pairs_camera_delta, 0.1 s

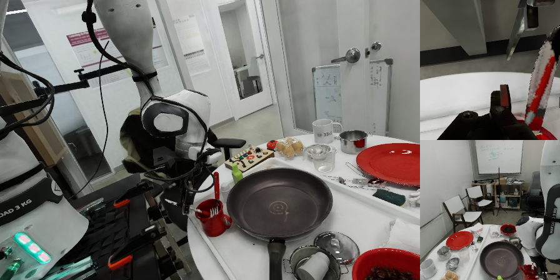R -76 202 629, -12 96 24, -26 -26 93, 41. Camera 498, -28 -89 -35

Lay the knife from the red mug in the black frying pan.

position x=+0 y=+4 z=+3 rotation rx=+0.8 ry=-0.9 rz=-0.6 grip=+1
